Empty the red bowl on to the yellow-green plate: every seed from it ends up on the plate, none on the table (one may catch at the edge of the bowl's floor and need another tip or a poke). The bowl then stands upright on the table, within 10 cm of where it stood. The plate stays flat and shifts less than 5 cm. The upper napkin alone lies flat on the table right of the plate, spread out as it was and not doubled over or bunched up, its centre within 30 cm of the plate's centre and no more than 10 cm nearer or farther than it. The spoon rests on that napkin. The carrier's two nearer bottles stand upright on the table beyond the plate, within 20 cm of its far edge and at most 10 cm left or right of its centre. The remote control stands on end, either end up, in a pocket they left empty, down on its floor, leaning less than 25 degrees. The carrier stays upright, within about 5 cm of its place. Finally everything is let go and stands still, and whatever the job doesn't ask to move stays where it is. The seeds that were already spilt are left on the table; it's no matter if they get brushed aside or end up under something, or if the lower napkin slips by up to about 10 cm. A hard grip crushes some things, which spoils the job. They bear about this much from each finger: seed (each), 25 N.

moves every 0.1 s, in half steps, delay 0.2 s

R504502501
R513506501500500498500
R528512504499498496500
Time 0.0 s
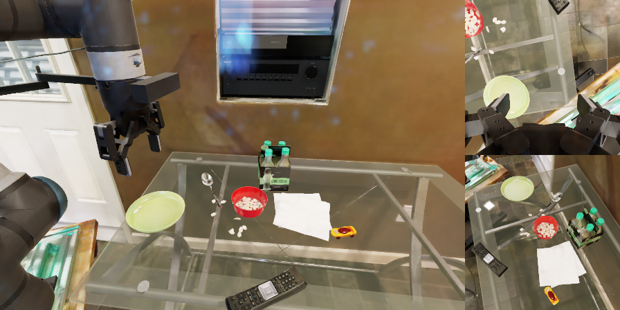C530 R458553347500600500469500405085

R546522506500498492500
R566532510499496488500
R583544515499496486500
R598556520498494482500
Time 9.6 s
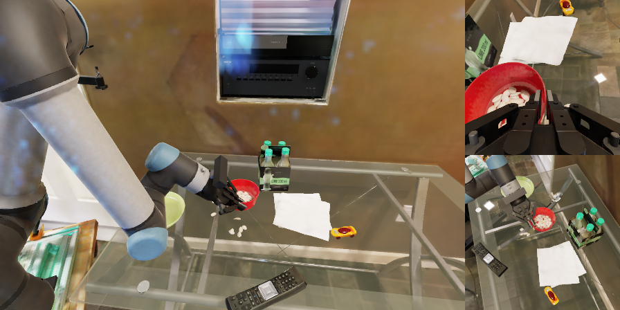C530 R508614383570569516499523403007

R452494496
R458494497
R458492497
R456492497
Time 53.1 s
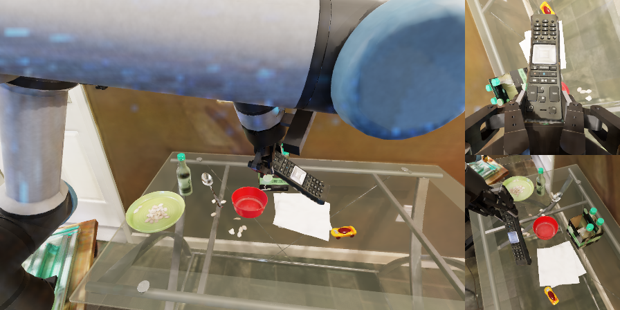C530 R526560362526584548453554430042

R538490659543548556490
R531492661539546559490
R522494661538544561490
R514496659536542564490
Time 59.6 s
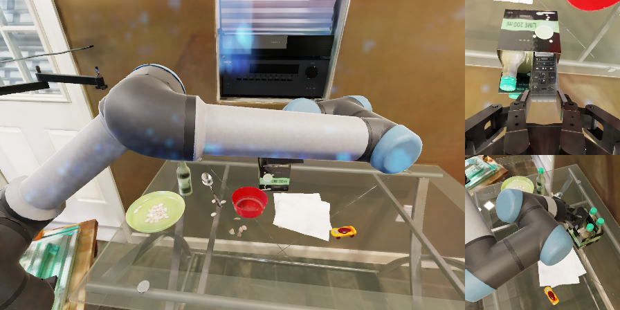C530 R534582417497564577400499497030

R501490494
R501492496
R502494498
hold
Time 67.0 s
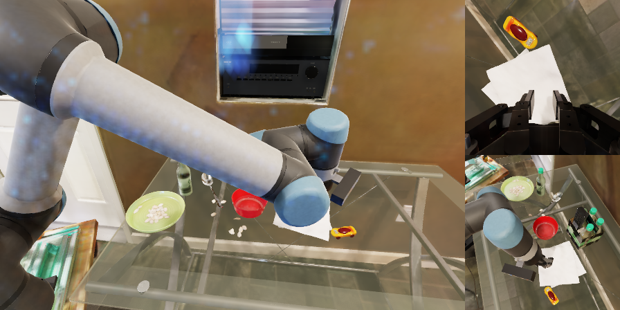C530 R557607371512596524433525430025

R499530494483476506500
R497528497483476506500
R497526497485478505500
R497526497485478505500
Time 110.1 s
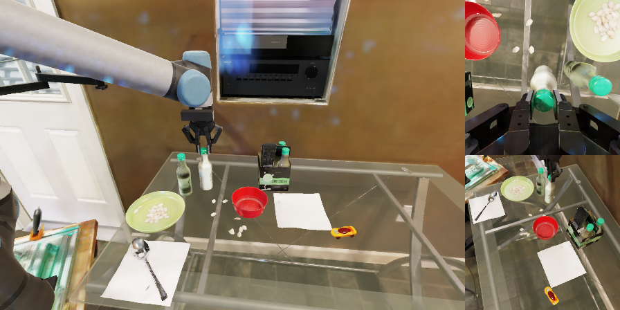C530 R478588422500600499400500503023

R498494502
R500496502
hold
hold
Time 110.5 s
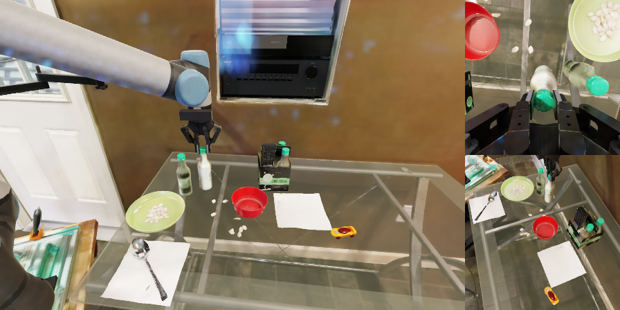C530 R477588422500600499400500503023

hold
R502512500
R502524500
R502532500
R500536500
R500534498
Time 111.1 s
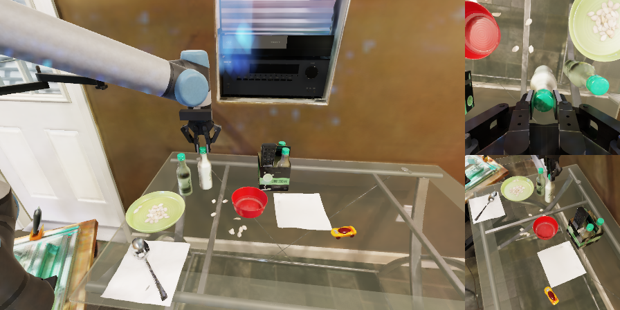C530 R477588422501600500400501502023

R500530498
R500524498
R500520498
R500516498500500502519
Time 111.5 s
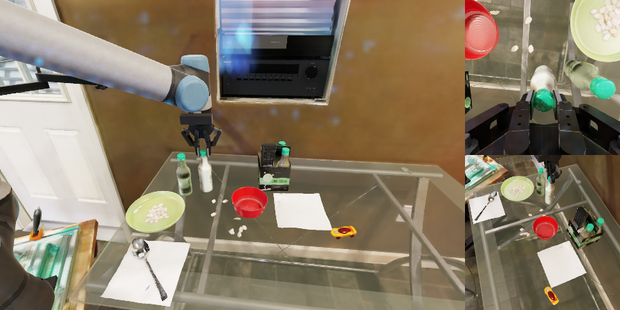C530 R477591423501600500400501502023

R500514498500500502519
R500512498500500502519
R500512498500500502519
R500494498500500502519
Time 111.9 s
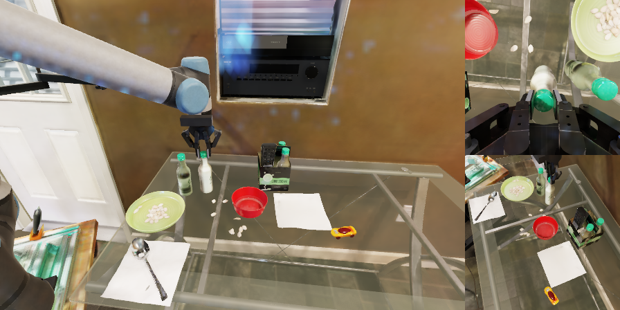C530 R477592423501600500400501502024

R500476498
R500446498
R500418500
R500380500500500500540
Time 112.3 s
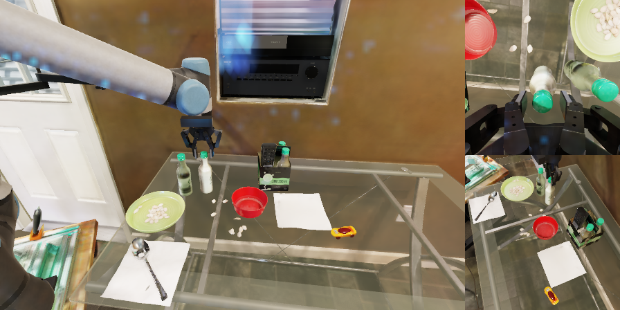C530 R477592422500600500400500502042

R500352500500500498540
R500374500500500498540
R500406500500500498540
R500440500500500498534
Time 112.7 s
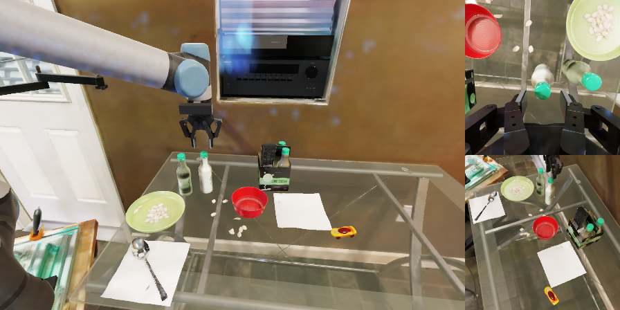C530 R477581422499600500400499502047

R500464500500500498519
R500478500
R500484500
R498488500
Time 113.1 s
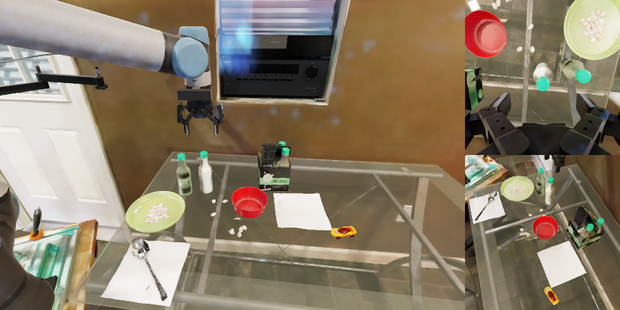C530 R477573422500600500400500502083

R498494500
hold
hold
hold
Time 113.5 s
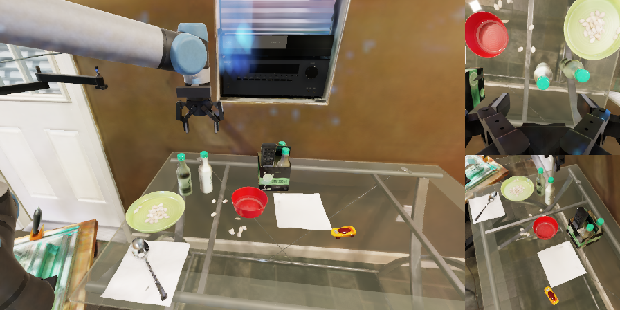C530 R477571422500600500400500502085

hold
hold
hold
hold
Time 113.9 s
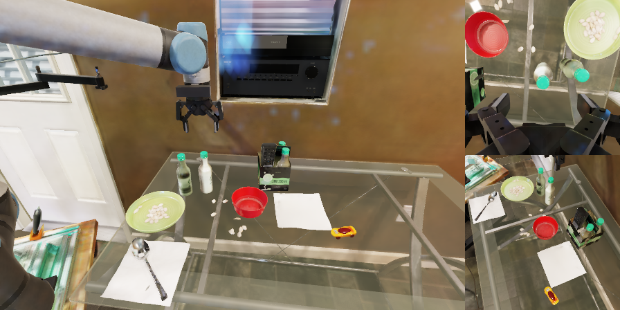C530 R477571422500600500400500502085

hold
hold
hold
hold
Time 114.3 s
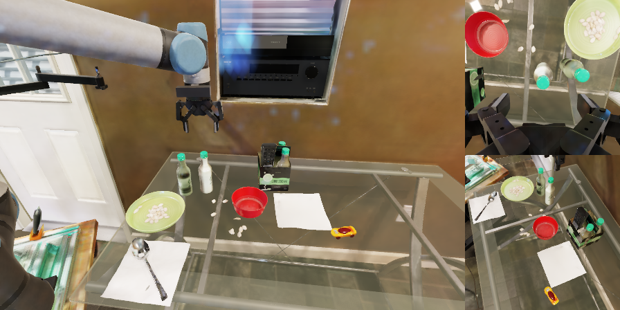C530 R477571422501600500400501502085

hold
hold
hold
hold
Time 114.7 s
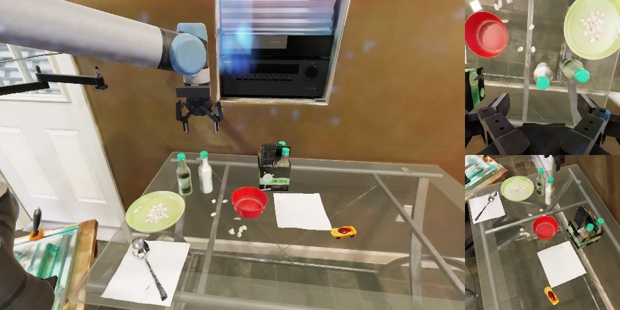C530 R477571422500600500400500502085

done
